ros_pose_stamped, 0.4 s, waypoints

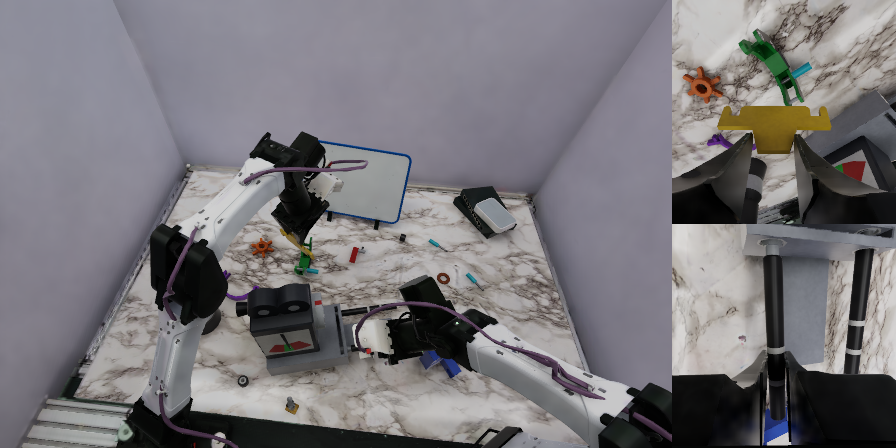R 210 -105 66, 12 56 -82, 92 25 30, 15. L 411 122 162, 22 -17 -96, -60 -80 0, 37. Camera -77 5 810, 63 4 -78, 9 -100 3
right_pose: {position: {x: 0.2105, y: -0.1047, z: 0.0661}, orientation: {x: -0.548, y: -0.780, z: -0.277, w: 0.120}}
right_gripper: {position: 0.0148}
left_pose: {position: {x: 0.4112, y: 0.1217, z: 0.1622}, orientation: {x: 0.940, y: -0.312, z: 0.129, w: 0.045}}
left_gripper: {position: 0.0366}

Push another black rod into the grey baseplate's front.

right_pose: {position: {x: 0.2311, y: -0.0901, z: 0.0692}, orientation: {x: -0.539, y: -0.772, z: -0.320, w: 0.104}}
right_gripper: {position: 0.0000}
left_pose: {position: {x: 0.4114, y: 0.1216, z: 0.1624}, orientation: {x: 0.940, y: -0.312, z: 0.130, w: 0.045}}
left_gripper: {position: 0.0204}
